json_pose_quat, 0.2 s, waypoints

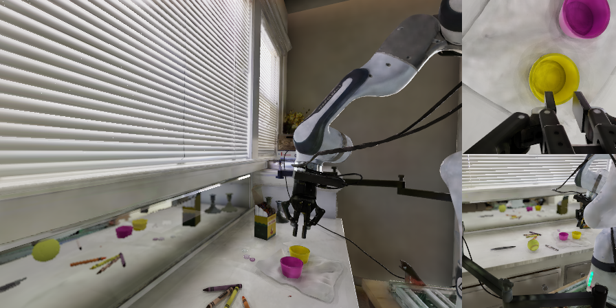R 346 -195 79, 13 29 -95, 98 11 17, 24. Camera 425 517 330, 19 -98 -2, -98 -19 1
{"arm": {"position": [0.346, -0.195, 0.079], "rotation": [0.045, -0.648, -0.745, -0.154], "gripper": 0.024}}

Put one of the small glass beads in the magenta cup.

{"arm": {"position": [0.422, -0.195, 0.068], "rotation": [0.031, -0.644, -0.759, -0.087]}}
